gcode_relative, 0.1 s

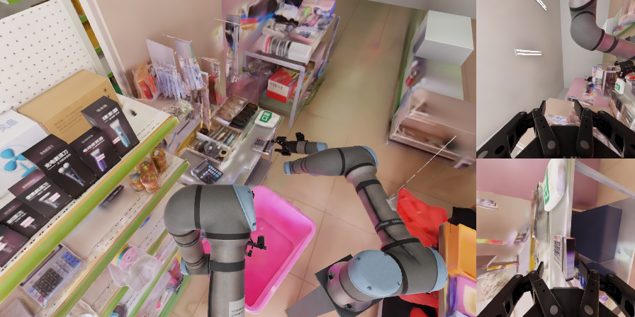R 817 -507 44, 73 55 -41, -30 -28 -91, 77. L 386 -114 426, 67 -62 40, 29 -27 -92, 66. Camera 16 107 1186, 56 -26 -79, -42 -91 0

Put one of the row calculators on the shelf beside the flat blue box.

T1 G91 G1 X0.0 Y0.1 Z-0.9 A0.4 B-0.3 C-0.3 S76.8
T2 G91 G1 X-0.4 Y-0.6 Z0.2 A0.0 B0.0 C0.0 S64.9
